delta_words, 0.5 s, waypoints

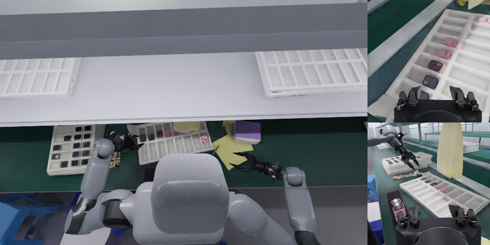R 256 1103 243, -85 38 37, 41 5 91, 66. L -299 1206 388, 48 77 42, 60 6 -80, 61. Camera 1343, -2 92 39, 100 2 0

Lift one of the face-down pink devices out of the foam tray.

R left 101 up 11 near 35 tipaway 4 ccw 25 tipleft 7 close 1 L right 139 down 72 away 80 tipnear 8 cw 23 tipleft 9 close 1
